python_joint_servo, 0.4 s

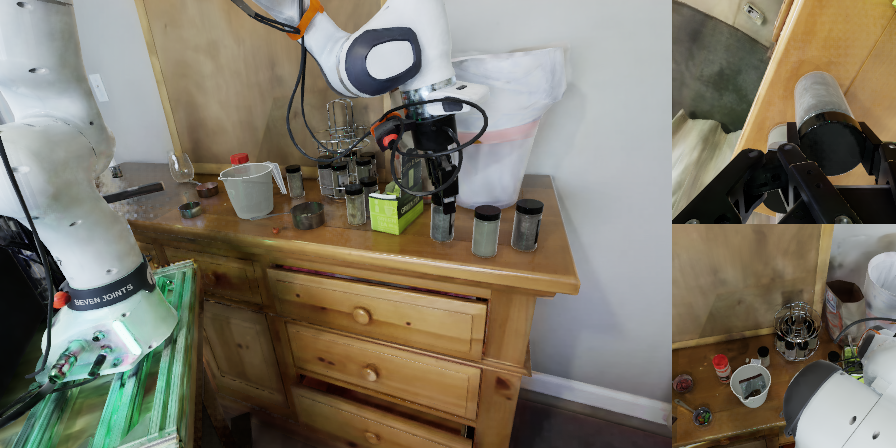R joints -6 12 -1 -124 -6 146 17, 595 -83 99, 16 -6 -98, 33 94 -1, 44. Camera 238 -591 373, 24 86 -44, 94 -32 -11
arm.servo_j([-0.105, 0.214, -0.024, -2.170, -0.096, 2.549, 0.293])
arm.gripper.move(0.044)

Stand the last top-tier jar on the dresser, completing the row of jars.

arm.servo_j([-0.116, 0.257, -0.015, -2.148, -0.082, 2.566, 0.246])
arm.gripper.move(0.004)
